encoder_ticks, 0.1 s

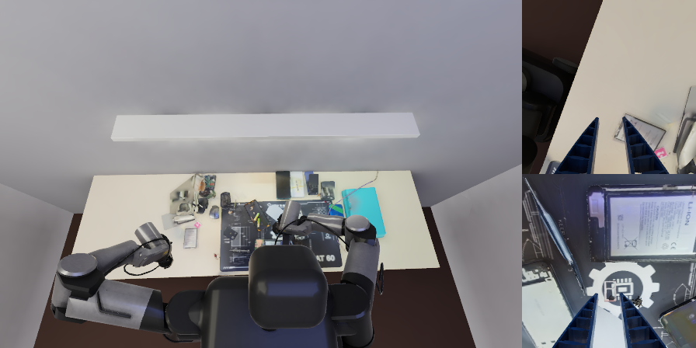R joints -63 -41 84 -92 119 -67 -14, 322 -107 23, 0 -1 -100, 5 100 -1, 24. L joints -82 100 -119 -125 -109 -49 106, 197 417 126, -7 15 -99, 90 44 0, 26. Camera 61 28 1272, 42 -2 -91, -1 -100 2
1333,1587,3002,1002,3397,1286,1885,24,1110,3185,690,630,812,1494,3251,26

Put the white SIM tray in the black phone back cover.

1336,1594,3004,1010,3400,1291,1881,26,1110,3185,690,630,812,1494,3251,26
